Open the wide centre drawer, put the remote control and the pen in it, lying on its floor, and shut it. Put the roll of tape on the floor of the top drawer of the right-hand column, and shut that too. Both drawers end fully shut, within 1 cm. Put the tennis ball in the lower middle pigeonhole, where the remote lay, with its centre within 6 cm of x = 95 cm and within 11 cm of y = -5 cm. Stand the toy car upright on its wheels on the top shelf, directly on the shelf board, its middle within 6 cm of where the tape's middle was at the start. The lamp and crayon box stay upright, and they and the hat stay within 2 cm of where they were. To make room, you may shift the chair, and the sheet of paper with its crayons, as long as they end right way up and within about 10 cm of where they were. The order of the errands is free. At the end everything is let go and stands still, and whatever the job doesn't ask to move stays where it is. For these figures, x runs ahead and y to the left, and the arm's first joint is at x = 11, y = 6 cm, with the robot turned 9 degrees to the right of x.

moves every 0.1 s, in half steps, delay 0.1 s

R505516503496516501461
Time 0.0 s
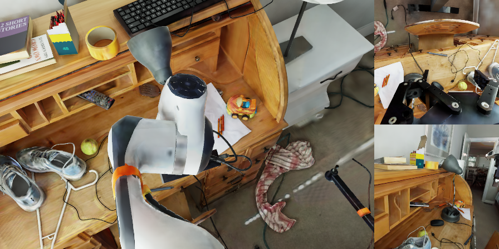C561 R486706333483599496408483464089e502621217

R510530506494532500461
R516544508490546500464
R519552512490554500474
R520554514490558500484
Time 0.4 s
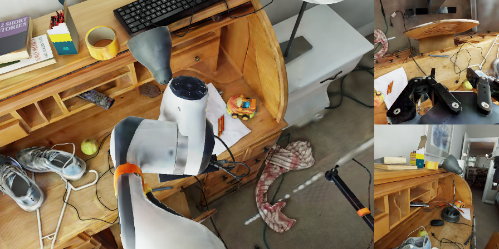C561 R488710333483598494404482480056e501620219

R518554516490560500494
R518554516490560500500
R518554516490560500500
R518554514489560499500
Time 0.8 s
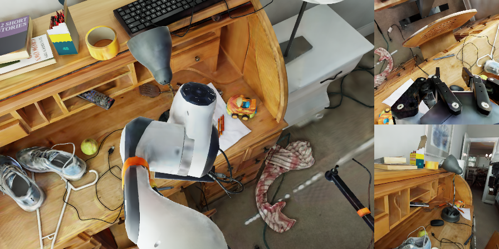C561 R490718334481598493402482509050e499619223

R518552514489558499500
R516552515489558499500
R516552515489560499500
R516554515489560499500
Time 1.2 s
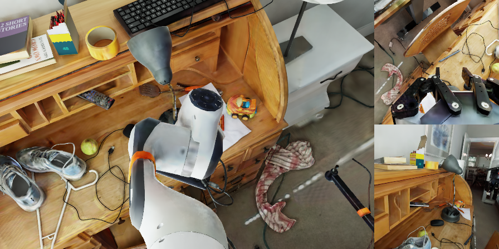C561 R493726336479598493408483537050e498618228

R518554514489560499500
R518554514489560499500
R518554514489560499500
R518554514489560499500
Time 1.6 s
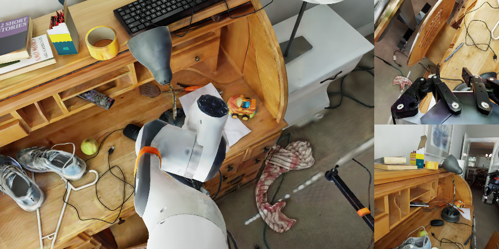C561 R496733337478597493422487562050e496617234

R518554514489558499500
R516554515489558499500
R516556515492560500500
R514560513494560501500
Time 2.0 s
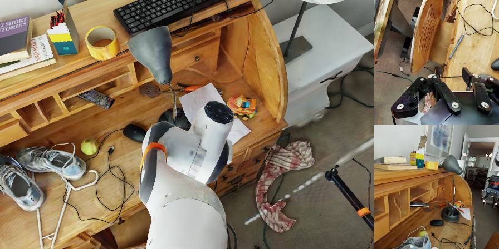C561 R498741339476597494442491581050e496617240

R511562512494560501500
R509566510497560503500
R508566508499560502500
R508568508499560502500
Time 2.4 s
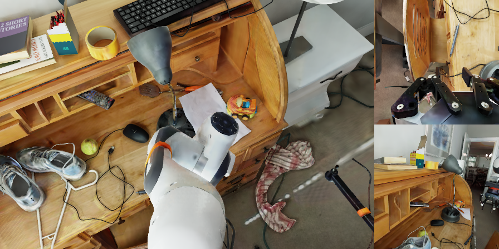C561 R499750340473596499468492594050e495617246

R508568506499560504500
R508568506501560504500
R506568507501560504500
R506570507500560502500
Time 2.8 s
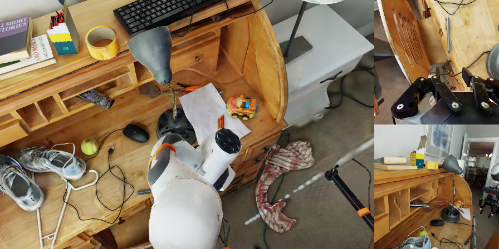C561 R500759341471596506493491599050e495618252

R502570508499560502500
R502570510499560502500
R502570510499558502500
R504570509499558502500
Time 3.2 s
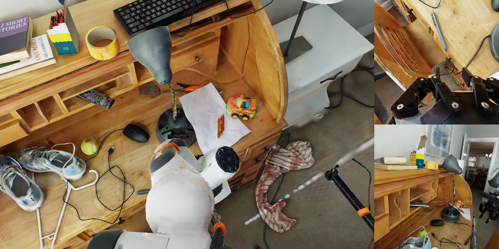C561 R501769342472594516526492596050e493620261

R506572509500556500500
R509572512500554500500
R510572516500554500500
R511572518500552500500
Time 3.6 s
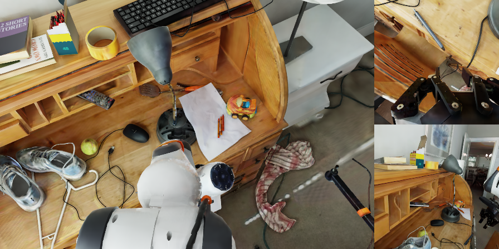C561 R501779342475594524554493584050e490624271

R511574520500552500500
R511576520500552500500
R513578519500552500500
R508586525500544500500
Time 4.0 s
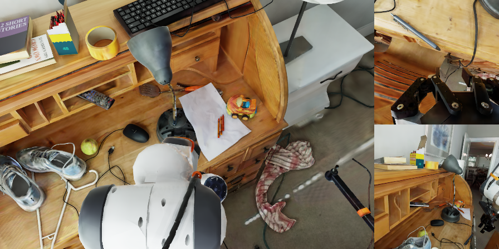C561 R501789343480593530575495566050e488630282

R503594530500536500500
R503576528500524498500
R498576532501514498500
R494574534504508499500
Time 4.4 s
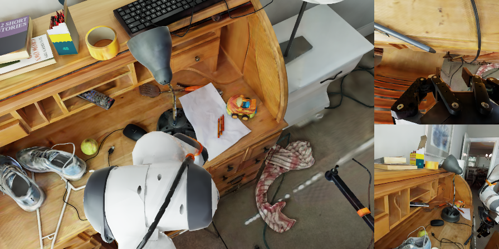C561 R501800344485593532585496553050e486638293

R498554532504504499500
R497554530504504501500
R497552530504504501500
R497550530506504500500
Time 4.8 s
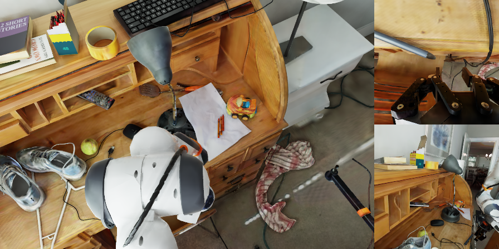C561 R499808347485593533586496550050e483645299

R499538523
R499534521
R499528521
R499524521
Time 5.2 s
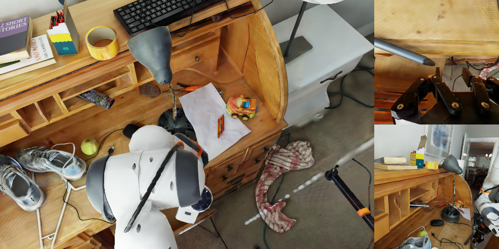C561 R498814349485593534587496549050e482649303

R499522519504502501500
R499522519
R498522517
R498522517
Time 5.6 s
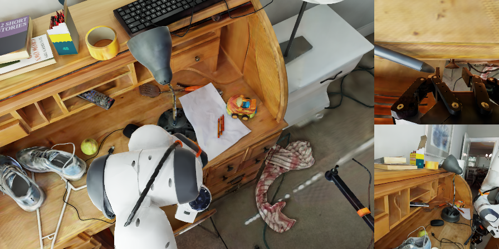C561 R498817350485593534587496548050e481652305

R499518515
R501512514
R501506512
R503502512
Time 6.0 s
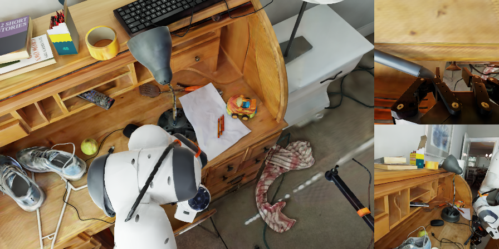C561 R497819351485593534587496548050e481654306

R502500510
R502500510
R502500508
R501500504
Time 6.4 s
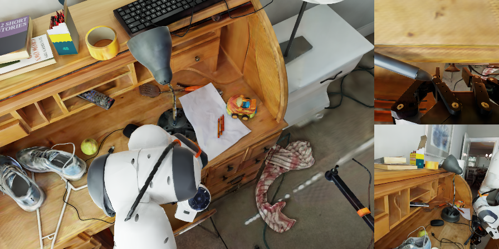C561 R498819352485592536587495548050e481654307

hold
hold
hold
R498500500500500500460
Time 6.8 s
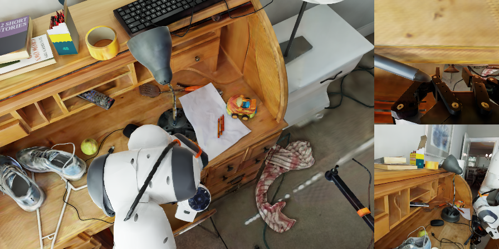C561 R498819352485592536587495548050e480654307

R500500500500500500460
R500500500500500500460
R500500500500500500464
R498500499500500500469
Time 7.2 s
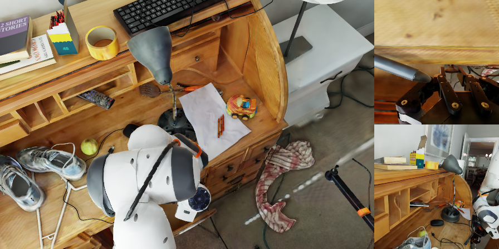C561 R498819352485592536587495548031e480654307

R498500499500500500469
R498500499500500500469
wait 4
R514500472485502491490
R529502443471502482490
R543502417461504475490
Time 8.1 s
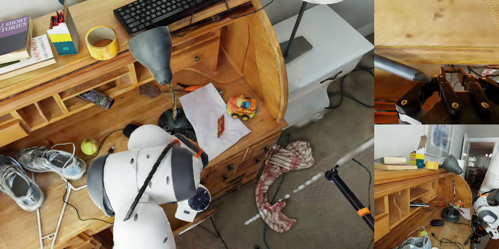C561 R498819352486593535587495548031e480655307

R556502395453504470490
R548502410463504476490
R549502406466506480490
R554502400466506480490
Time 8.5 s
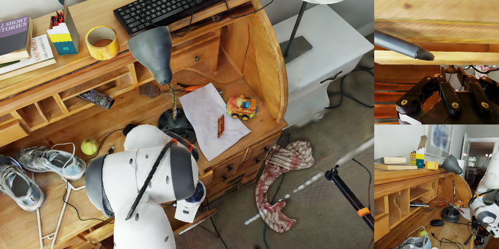C561 R503819343498598520587492549031e480655307

R546502412471506484490
R549502407471506484490
R548502410473506484490
R548502410473506484490
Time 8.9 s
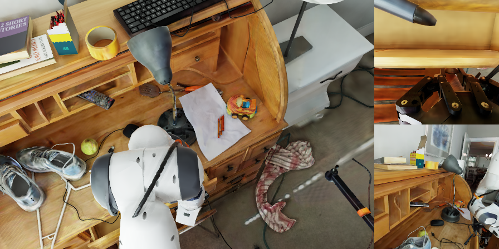C561 R508819334504599510587492549031e483655307

R539502424478506487490
R531502441484506492490
R526502448486506493490
R526502448488506493490
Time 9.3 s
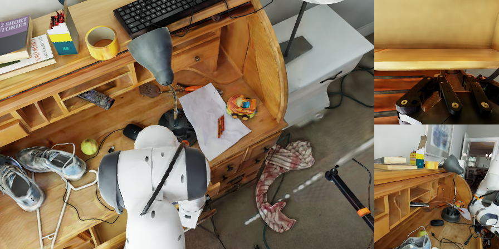C561 R509818331506600506587492549031e485655308

R526504448488506493490
R526504448488506493490
R526504448488506493490
R520504458490504494490
R517504467493504496490
R512504474495504495490
R509504479495504497490
R506504484
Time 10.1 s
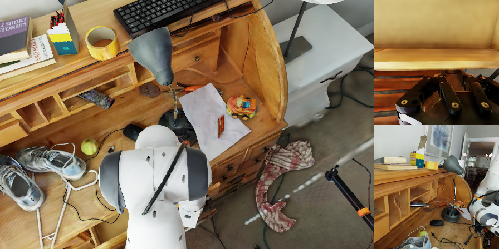C561 R509818332506600506587492549031e486655308

R503504489498504499490
R500504494500504500490e490502500
R498504500
hold
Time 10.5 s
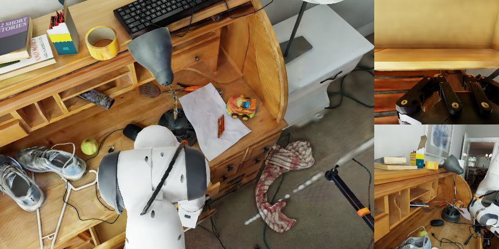C561 R509818332507600506587491549031e485655308

hold
hold
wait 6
R498504500500504502519
R498504500500504502519
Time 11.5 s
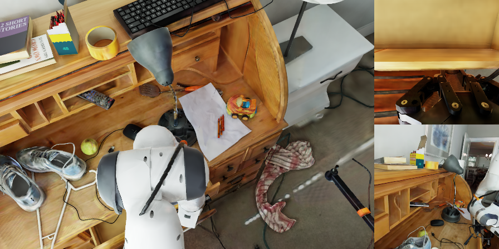C561 R509818332507600506587491549031e485656308

R498504500500504502519
R500502500500504500512
R501498504
R501496506
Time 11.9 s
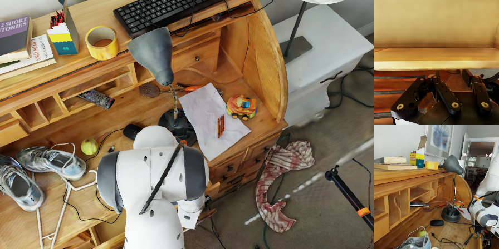C561 R509819331506600505587492549050e485656308

R501496506
R501496506
R501496504
R502496501
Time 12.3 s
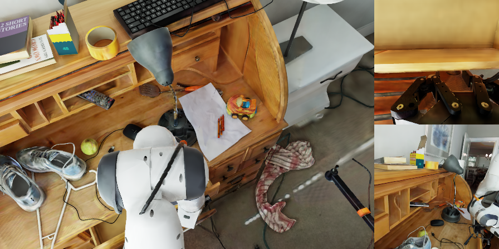C561 R509819331506600506588492547050e485656308

R502496501
R502496500
R498448499
R495400497
R484368504507492504480
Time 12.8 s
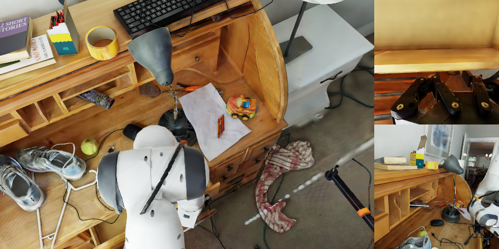C561 R508817331508600504587491548050e488653306

R480350511515484513480
R483362516525474518483
R476380518532462521493e517386378
R467400518534456522500e486398384
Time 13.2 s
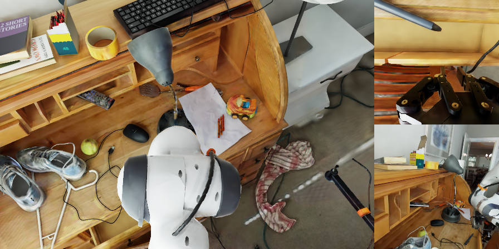C561 R505799336500599514585493553030e498641295

R452410516533452525500
R441424511525448518500
R438434507519444512500
R430454501509444502500
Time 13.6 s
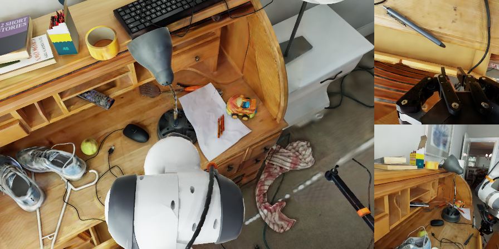C561 R498790340488596525573492568030e497631285

R425470496499444496500
R420482493493444489500
R419490489490446486500
R420492487488448484500
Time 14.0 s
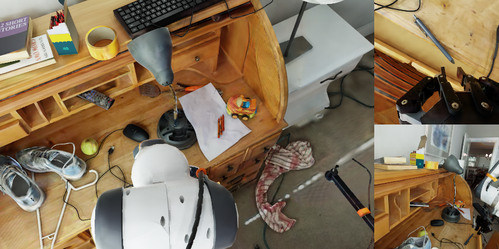C561 R486786342483597519546490588030e492628280

R427492487489450480500
R433490488489450480500
R433490488487450481500
R455490486489466488500
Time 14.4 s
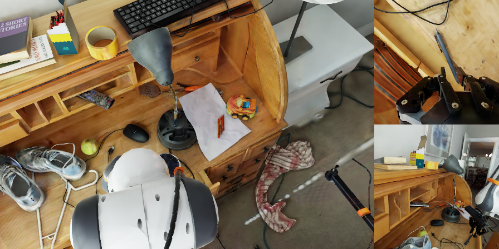C561 R474786343490599511520491598030e485628279

R462490489489470490500
R469490491489470490500
R470492495489470490500
R477492498492478494500
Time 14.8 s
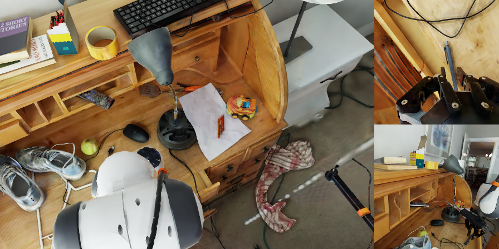C561 R469786342494600506505494600030e480627277

R477494498492482494500
R483494498492484494500
R483496498492484494500
R484496500492484494500
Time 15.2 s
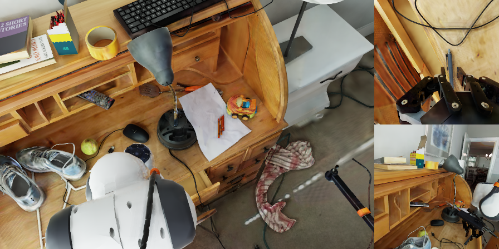C561 R465786342496600504495496600030e478627277

R485498499492484494500
R485498499492484494500
R489500499492486494500
R496502499495490495500
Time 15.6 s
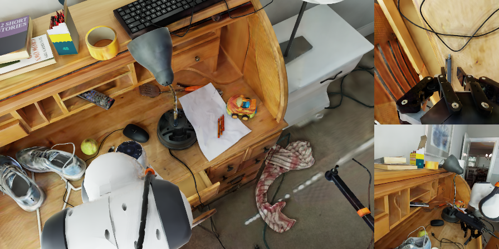C561 R461785342499600502487498599030e476627276

R500502500495494497500
R504504499495498497500
R506504499
R506504499
R506504499
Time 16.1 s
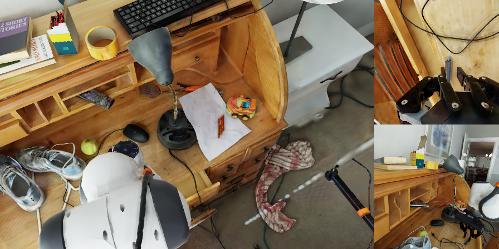C561 R460785342499600502485498599030e476627276

R504504501
R502504501
hold
hold
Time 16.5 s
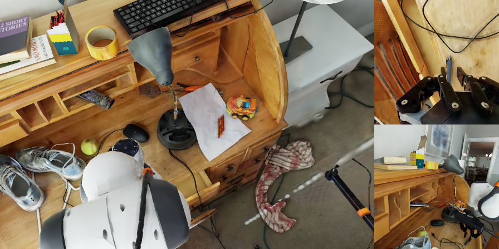C561 R461785342500600500484500599030e476628276

hold
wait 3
R498510500
R496524501
R496532501
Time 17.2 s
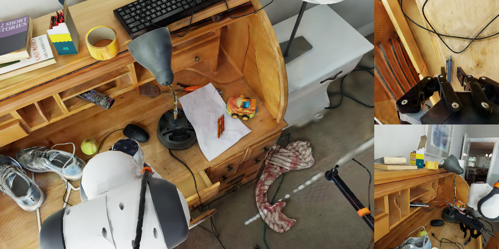C561 R461786342501600499484501599030e475628278

R495536503
R491536506
R490534509
R490526509
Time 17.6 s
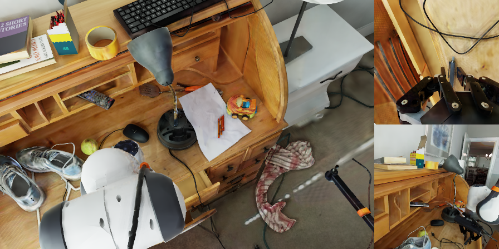C561 R461790341502600498484503599030e474630280

R492526508505500503500
R492526508505500505500
R492524508505500505500
R494520508505500505500
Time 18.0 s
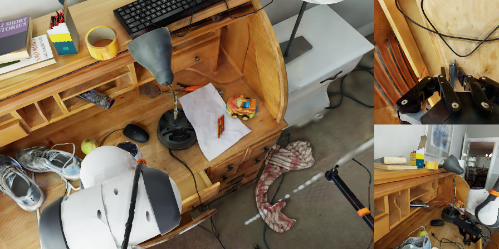C561 R461794341502600498485503599030e472632283

R496518507505500505500
R498514507
R499514504
R499514504
